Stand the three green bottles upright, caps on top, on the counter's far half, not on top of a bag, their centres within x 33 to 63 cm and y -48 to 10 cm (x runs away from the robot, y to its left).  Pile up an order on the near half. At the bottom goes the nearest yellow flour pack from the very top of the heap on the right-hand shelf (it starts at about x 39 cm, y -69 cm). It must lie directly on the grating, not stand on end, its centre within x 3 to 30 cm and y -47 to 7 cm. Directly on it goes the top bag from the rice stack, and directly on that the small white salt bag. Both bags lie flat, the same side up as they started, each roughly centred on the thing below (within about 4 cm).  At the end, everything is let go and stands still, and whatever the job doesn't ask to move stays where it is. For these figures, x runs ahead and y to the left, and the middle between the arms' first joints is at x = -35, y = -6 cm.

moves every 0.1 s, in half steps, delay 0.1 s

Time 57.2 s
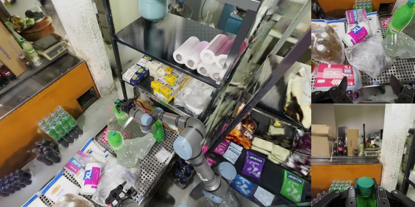C554 R425751443423514563563500577032 L455734278463587532566501575088

R500520500
R500522500
R500522500
R500520500
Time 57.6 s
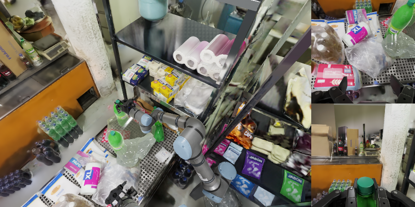C554 R425752443423514563563500577032 L455734278463587532566501575088

R499520499
R499518499
R500520500
R500520500
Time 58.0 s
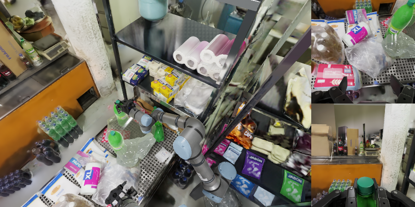C554 R425753443423514563563500577032 L455734278463587532566501575088

R500522500
R499522501
R499524501
R500500500500500500490
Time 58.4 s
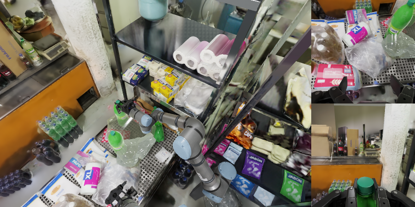C554 R425753443423513563563500577032 L455734278463587532566501575088

hold
hold
hold
R500502500499500499525
R500502500497500497525
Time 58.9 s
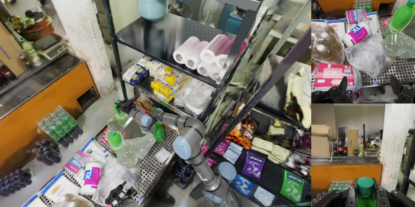C554 R425753443423513563563500577032 L455734278463587532566501575088

R504490496499500499525
R509476492499500499525
R526448487499500499523
R540436482497500497507
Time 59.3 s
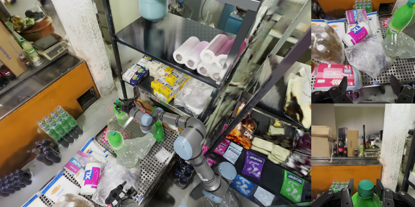C554 R426749443423513563563500577053 L455734278463587532566501575088

R547446489
R550458498
R546476506
R545490513
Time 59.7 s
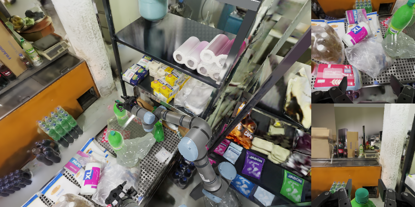C554 R431741441423513563563500577057 L455734278463587532566501575088

R543496514
R542500516
R542502516
R532506514
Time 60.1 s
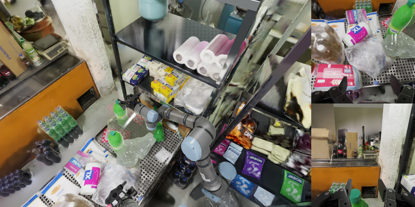C554 R437737443423513563563500577057 L455734278463587532566501575088

R531508512
R528510512
R528510512
R525512512
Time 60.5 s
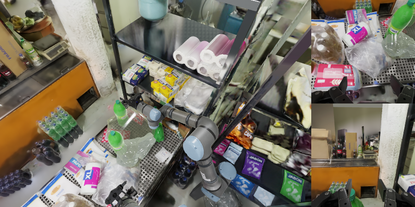C554 R440736444423513563563500577057 L455734278463587532566501575088

R525512512
R522512512
R521512511
R517512509
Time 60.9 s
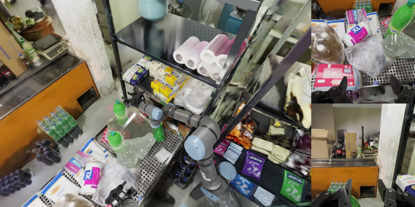C554 R444735446423513563563500577057 L455734278463587532566501575088

R515514508
R514514506
R512516508
R511516506
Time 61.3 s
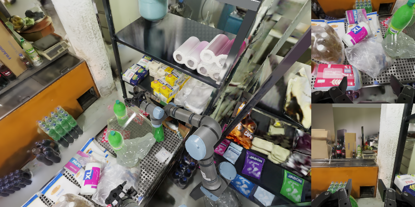C554 R446734447423513563563500577057 L455734278463587532566501575088

R511516506
R508516506
R508516506
R507516505
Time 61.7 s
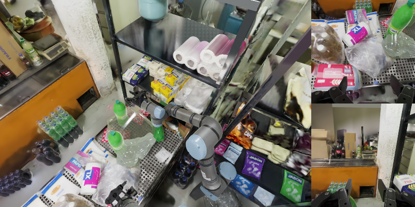C554 R447734447423513563563500577057 L455734278463587532566501575088

R507516505
R507516505
R507516505
R507516505
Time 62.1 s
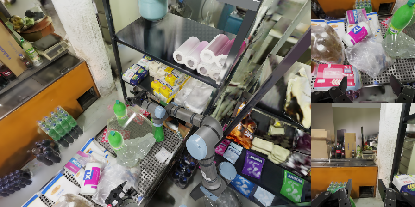C554 R448734448423513563563500577057 L455734278463587532566501575088

R507516505
R507516505
R507518505
R507518505
